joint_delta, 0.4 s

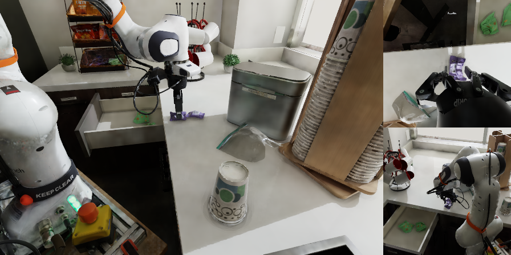R joints 0 -1 -8 -143 -3 143 42, 458 -66 26, -2 -2 -100, 75 66 -3, 58. Camera -64 -502 407, 68 48 -55, 58 -81 0

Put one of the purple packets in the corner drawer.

R501513501481512546493501
